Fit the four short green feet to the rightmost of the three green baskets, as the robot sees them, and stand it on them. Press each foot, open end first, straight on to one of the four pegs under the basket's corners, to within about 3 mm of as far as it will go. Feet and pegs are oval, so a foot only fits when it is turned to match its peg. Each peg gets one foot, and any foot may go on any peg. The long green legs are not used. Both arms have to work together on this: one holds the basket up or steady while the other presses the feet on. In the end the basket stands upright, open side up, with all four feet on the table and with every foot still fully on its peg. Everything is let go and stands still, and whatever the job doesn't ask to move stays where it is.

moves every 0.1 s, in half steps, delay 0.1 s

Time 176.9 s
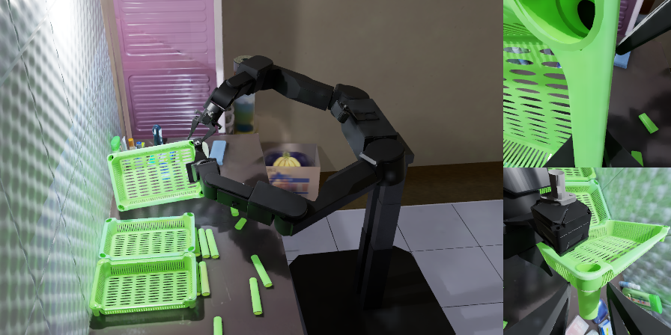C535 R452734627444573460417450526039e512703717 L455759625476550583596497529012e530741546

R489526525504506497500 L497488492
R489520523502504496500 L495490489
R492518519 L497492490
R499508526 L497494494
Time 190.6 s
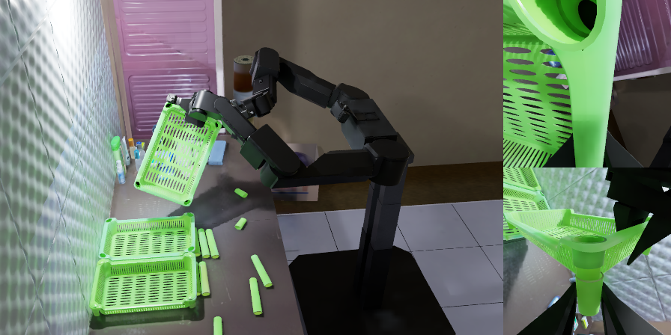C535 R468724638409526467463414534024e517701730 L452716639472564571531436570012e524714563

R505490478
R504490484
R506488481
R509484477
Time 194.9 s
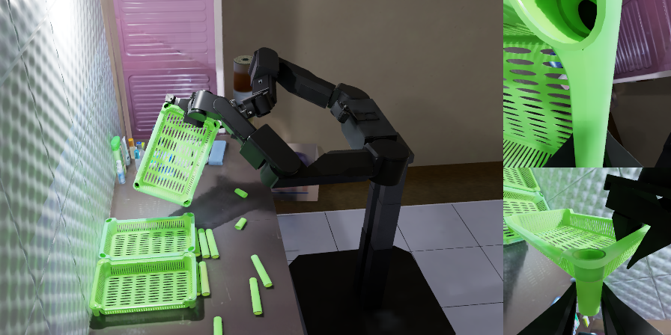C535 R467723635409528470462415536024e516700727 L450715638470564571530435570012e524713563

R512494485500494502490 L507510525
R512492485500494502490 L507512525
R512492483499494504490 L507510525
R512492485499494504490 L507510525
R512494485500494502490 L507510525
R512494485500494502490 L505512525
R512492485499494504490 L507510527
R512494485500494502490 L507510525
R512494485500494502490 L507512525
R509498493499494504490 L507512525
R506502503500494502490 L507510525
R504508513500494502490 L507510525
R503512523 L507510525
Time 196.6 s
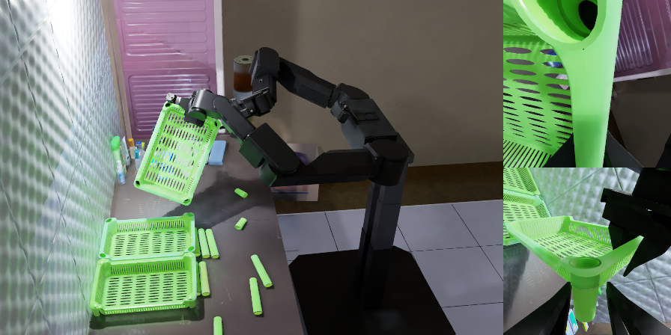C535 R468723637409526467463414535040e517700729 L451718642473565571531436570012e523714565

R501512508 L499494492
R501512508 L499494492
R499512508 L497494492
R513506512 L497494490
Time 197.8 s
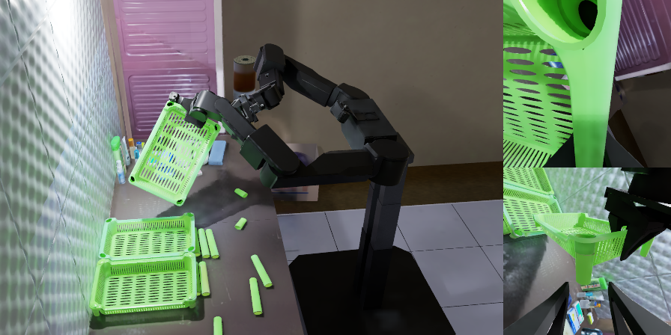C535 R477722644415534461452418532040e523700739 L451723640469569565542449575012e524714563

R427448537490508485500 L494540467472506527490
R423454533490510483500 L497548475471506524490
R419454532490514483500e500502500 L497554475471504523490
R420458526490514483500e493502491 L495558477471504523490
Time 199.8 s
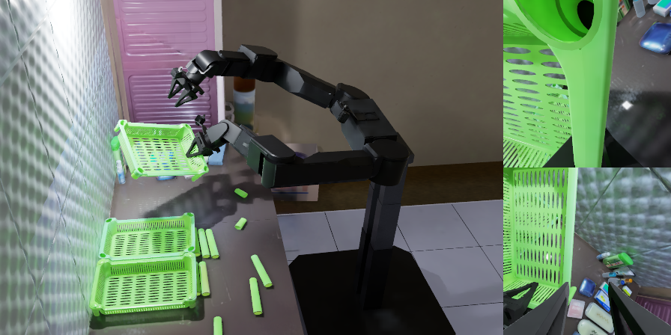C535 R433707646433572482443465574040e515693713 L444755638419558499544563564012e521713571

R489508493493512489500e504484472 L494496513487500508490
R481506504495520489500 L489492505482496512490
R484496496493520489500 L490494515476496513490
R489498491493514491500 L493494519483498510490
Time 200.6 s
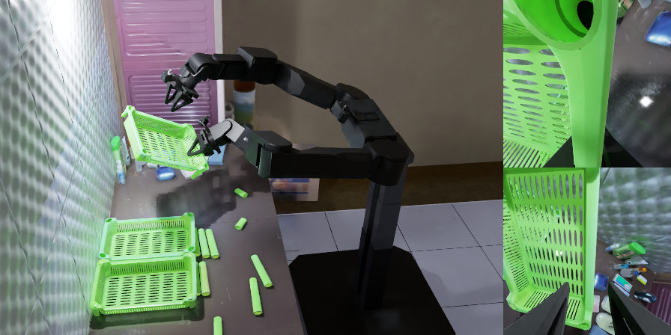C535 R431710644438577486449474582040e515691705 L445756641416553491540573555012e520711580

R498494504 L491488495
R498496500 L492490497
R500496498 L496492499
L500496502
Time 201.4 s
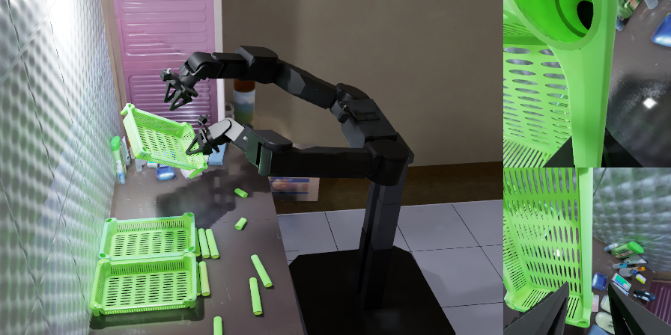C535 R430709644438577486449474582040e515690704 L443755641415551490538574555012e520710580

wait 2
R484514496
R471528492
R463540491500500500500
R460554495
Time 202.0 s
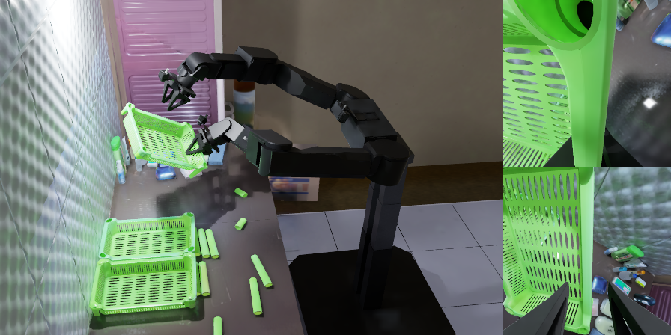C535 R427710642437576484448474582040e514692701 L443755641415551490538574555012e520710580

R458560499
R458554501
R462550501
R463548503
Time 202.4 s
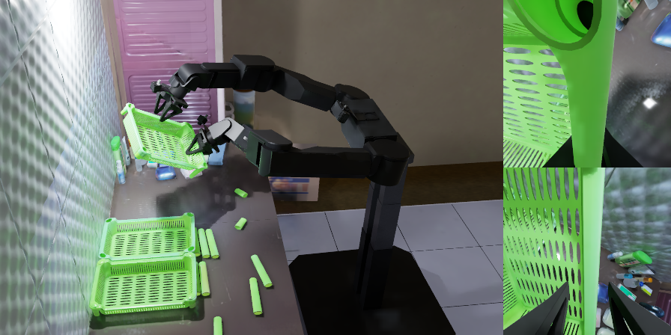C535 R420719640438576484448475581040e512696695 L443755641415551490538574555012e520710580

R471540504
R477532505
R485520506
R491512507
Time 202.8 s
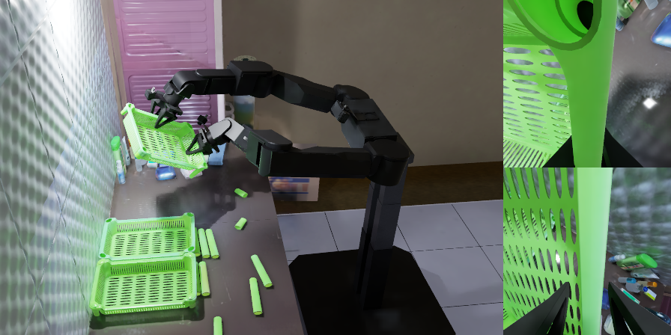C535 R417724639438577484448475582040e510699691 L443755641415551490538574555012e520710580

R495510507502500500493
R495512505502500500493
R495512505502500500492
R497510506
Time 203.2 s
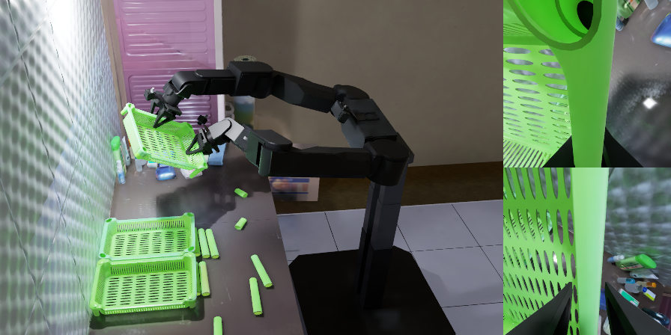C535 R416724639438576484448474582032e510699691 L443755641415551490538574555012e520710580

R497506506500500500494
R499500504
R500500500500500500471
R500500500500500500474
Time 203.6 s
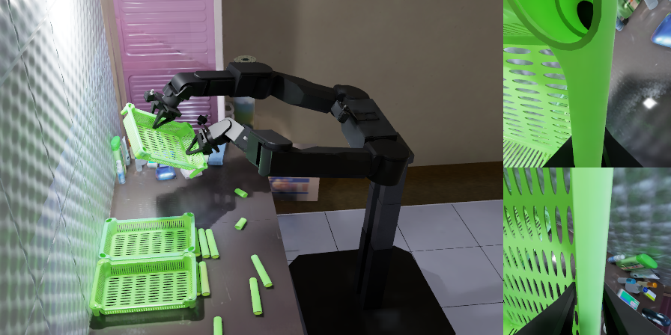C535 R416725640437576485448474582014e510699691 L444755641415551490538574555012e520710580

R500500500500500500487
R500500500500500500487
R500500500500500500487
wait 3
L500500500500500500530
L500500500500500500530
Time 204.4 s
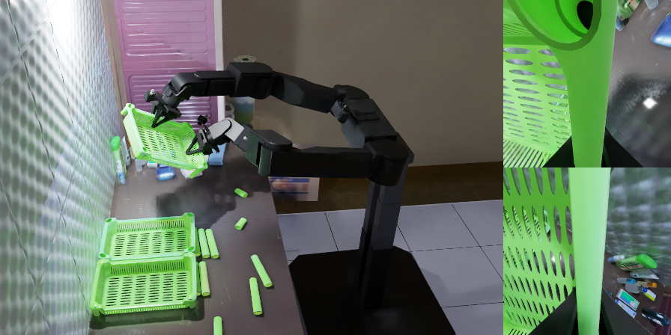C535 R416725640437577485448474582014e510700691 L443755641415551490538574555016e520710580

L500500500500500498524
R500494500 L500504500500500498505
R500492500 L500506498
R502490500 L500506498
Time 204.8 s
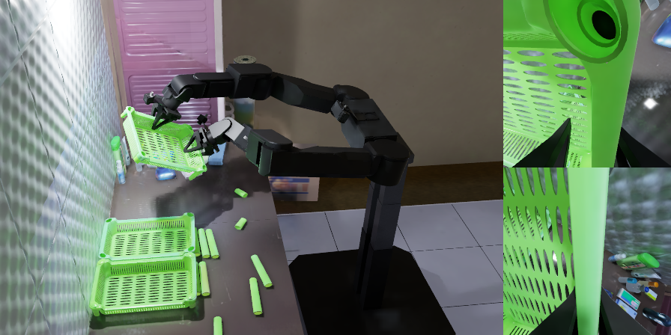C535 R416727640438577485448474582014e510700691 L443754641414551490538575555040e520709580

R500490500 L500504500
R502490500 L518492502
R500490500 L536482503
R500492500 L559468510
R500496502 L567458511
L546466502
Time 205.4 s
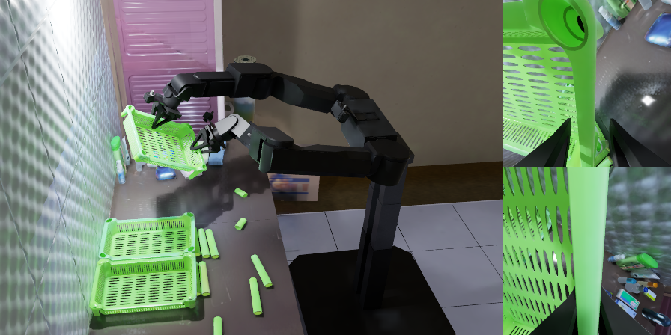C535 R416726640438577485448474581014e510700691 L453750643415552489538574555040e521706580

R504504501504494501490 L527478495496506498500
R510508499508486501490 L519488490491508493500
R520516501516476504490 L528482489485514488500
R524522503521470507490 L536476488482518486500e529444479
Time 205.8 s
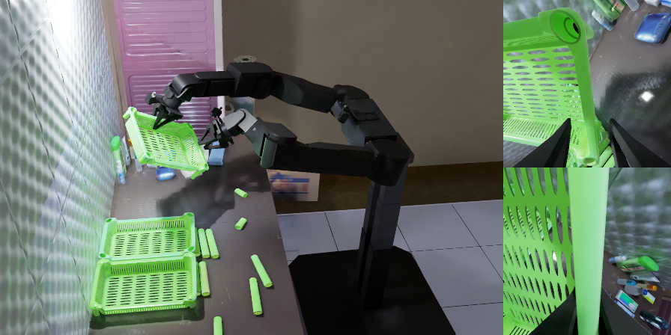C535 R418727639438577483441470575014e510700694 L458748644417555492546576546040e524701578

R528526502524468505490 L540478485481520488500e531442476
R531524498524468505490 L541482479477520489500
R531522494523466507490 L543502475480520485500
R531522496525466507490 L540506473479520487500
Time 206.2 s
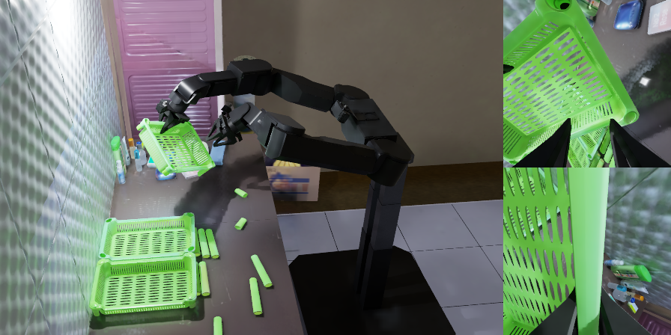C535 R423732639439577480427457553014e510700700 L466746643422562496559576527040e529693575

R530524500526468505490 L540508471479522487500
R530526500526470505490 L540510471479522489500
R530524500526470505490 L540514469479522491500
R533524498526470503490 L540518469479522491500
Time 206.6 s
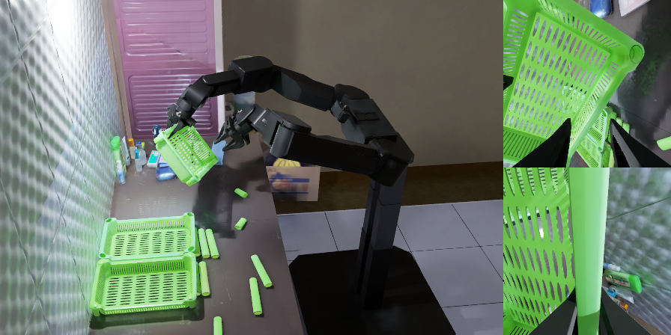C535 R429737639441578480420447527014e511699704 L473748640427568499568573504040e532689570

R532524500526470503490 L538520469479522491500e523478477
R532524500526470505490e501500510 L534518468479522493500
R530524500528470504490e501502508 L533518466478522495500
R533526496526470501490 L532520468478524497500
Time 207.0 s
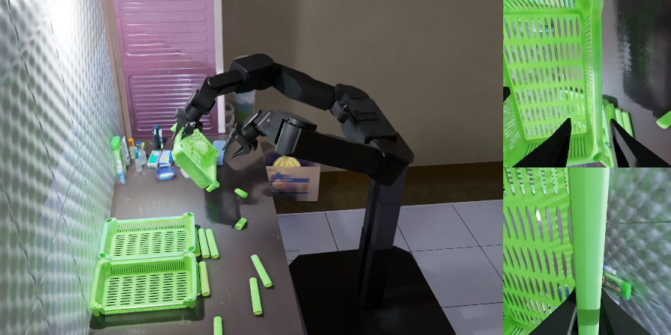C535 R435742639443580484419442498014e512697705 L480753636431572501571568481040e535686568

R529524492524472501490 L532520470478522497500
R532524490526470499490 L532518472478522499500
R527520493526472501490 L527514475478522501500
R525516491526472501490 L528516473478520501500
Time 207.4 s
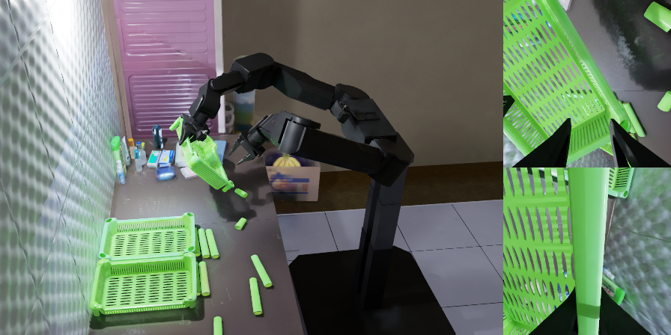C535 R440746640446583486422444473014e512696705 L486757632431573501566563459040e537684566

R530518484528470500490 L525512477479520503500e506502483
R527518481526472499490 L525514477479520503500e502506482
R518512482516482500490 L516510484490512501500
R516510486514486500490 L518512488490510501500
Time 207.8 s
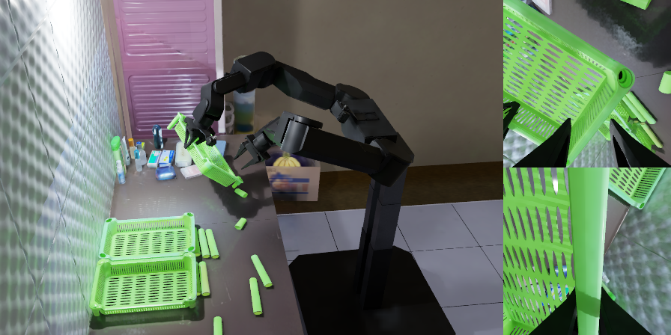C535 R444749639448585490427450452014e513694702 L489759629429571500558558443040e538683565

R515512490518482498490 L516512488486512502500
R518512486518482498490 L520512488484512502500
R510506483510490499490 L513508492490508501500e495510489
R507504489510490499490 L513504494492508503500e495512489
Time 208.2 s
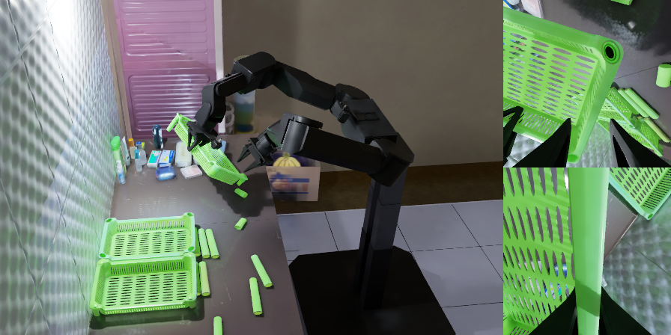C535 R447750639451587493432457441014e513694700 L492760627428570498553553433040e538683565

R509506493514488500490 L514506498491510505500
R511508489516486500490 L519514490485512504500
R509506489514488500490 L517512492488510502500
R506504487506494499490 L511510493494504499500
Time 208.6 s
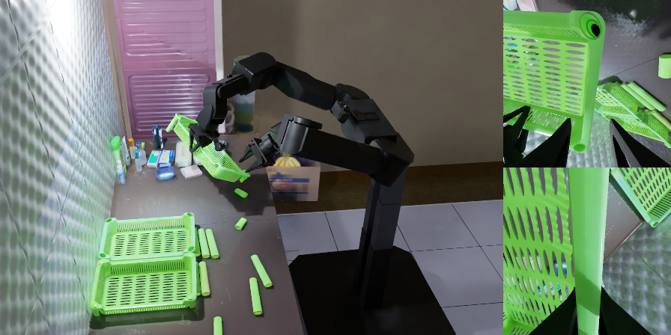C535 R449752639453588497437464432014e513693698 L493761627426567499546550427040e538684565

R501500490 L506506497e495508493
R497498494 L504504497e495510493
R497498494 L504506499
R497498494 L504506501
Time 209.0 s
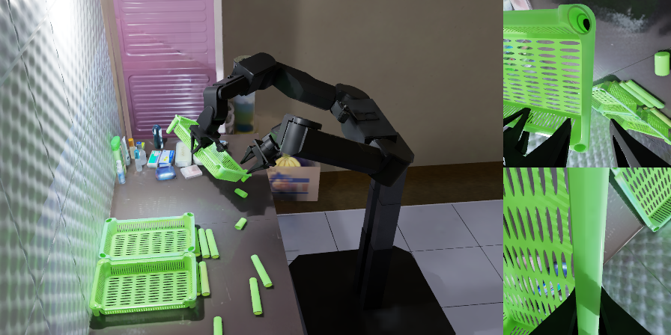C535 R449752638453588497437464431014e513693697 L494761627425567498546549426040e538684565

R499498494 L504504501
hold
hold
hold
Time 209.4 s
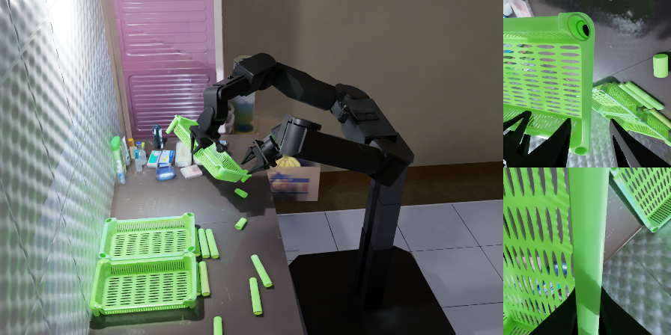C535 R449752638453588497437464431014e513693696 L494762627426567498546549426040e537685565

hold
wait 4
L484510498498500504500
L470520498495500505500
L460538497
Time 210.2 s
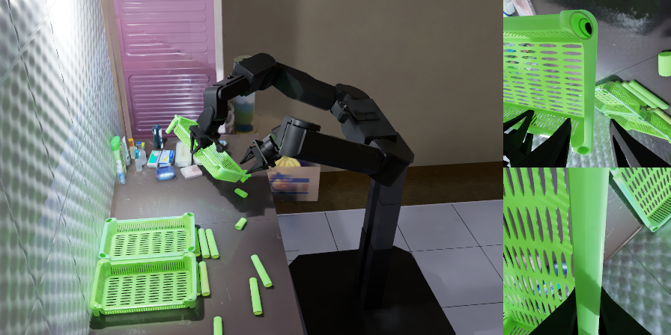C535 R449752638453588497437464431014e513693696 L492763627424565499544550425040e536687564

L444544497
L442546499e465556504
L445544501e465558504
Re507486495 L461532507
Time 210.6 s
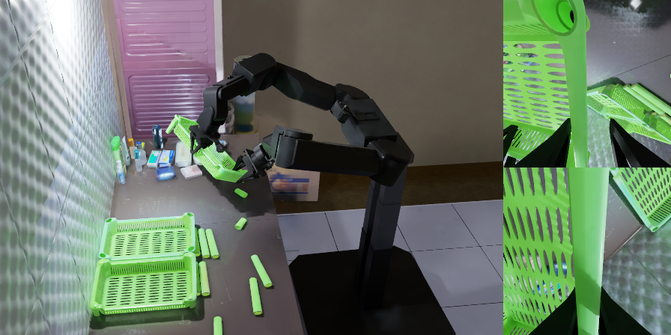C535 R449752638453588497437464431014e513693696 L483773625424565498544548424040e531694564

Re507486493 L469512504
L481500506
R504502499 L489500507
R504504497 L495502509498502500493
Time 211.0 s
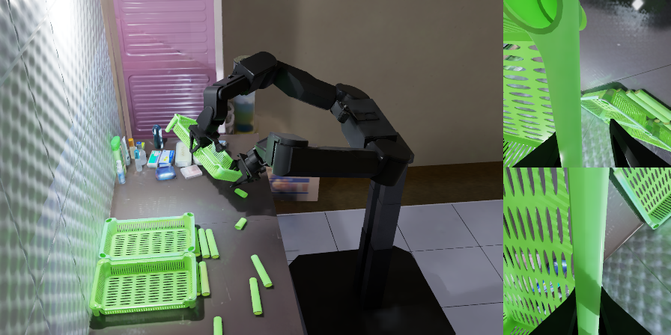C535 R449752638452588498437464431014e514692695 L480774625424565497545549425040e529699564

R504504497 L495500509498502500493e494512503
R502504498 L493500507498500502492e494512503
L493502509
Re507488495 L494496503500500502494
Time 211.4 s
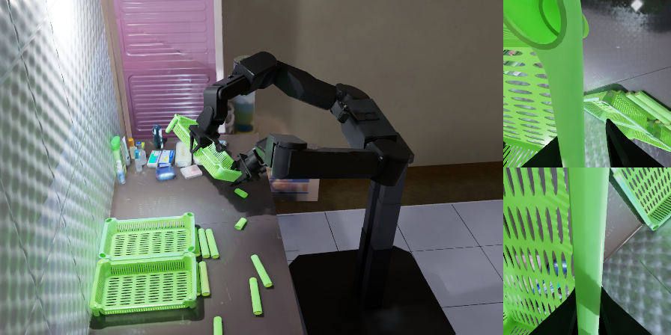C535 R449752638452588497437464431014e514692695 L480775625424565497545549425030e529700564

Re507488495 L498496504
R502496502 L500498502498500500472
R502496496 L500498502498500500474
R500496500 L500502498498500500487
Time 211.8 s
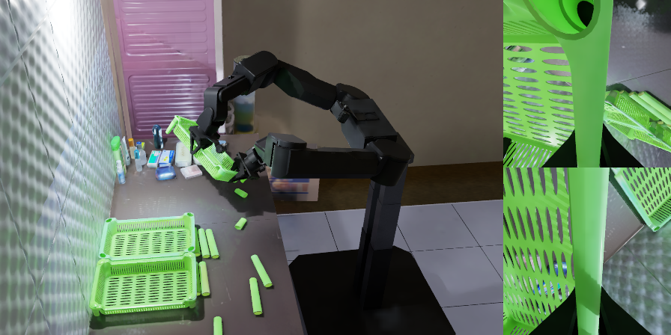C535 R449753638453588498437465431014e514691694 L479774626424565498544549425013e528700564

R500496502 L501502496500500500488
R500496502 L500502498500500500488
R500496502
R500494500
R500496500
R500496500500500502528
R500498502500500500528
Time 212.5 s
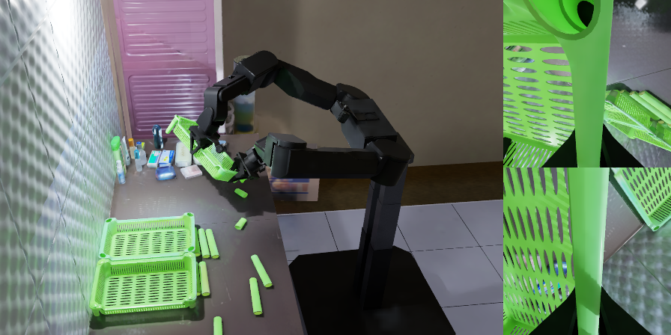C535 R449752638452588498437464431017e515690694 L479774626424564497544549425013e528700564

R500500500500500500524
R500510500500500498506 L499494504
R500512502 L499492506
R498510502 L499494506
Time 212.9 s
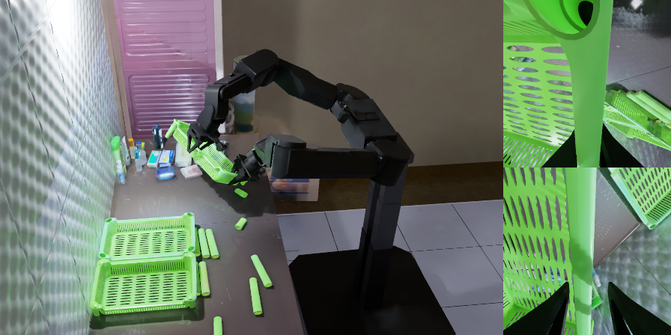C535 R449750638451587497438463431040e515690694 L479775625424565497544548424013e528700564

R498510502 L499496504
R510488501
R520462503
R530438502
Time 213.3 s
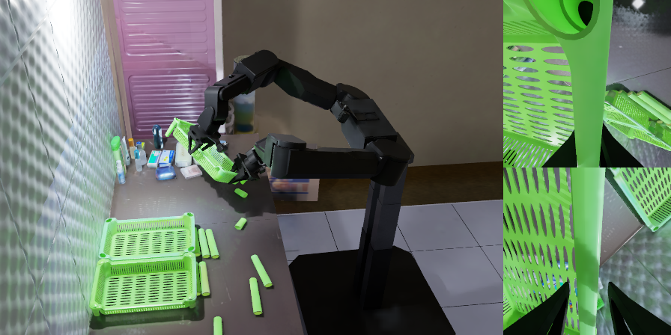C535 R451751637454589497437465431040e516688694 L479775626424565497544548424013e528700564

R532420504
R519440508
R514468514 L498500498506496497490
R518484516499500496500e519474512 L497502494513492496490
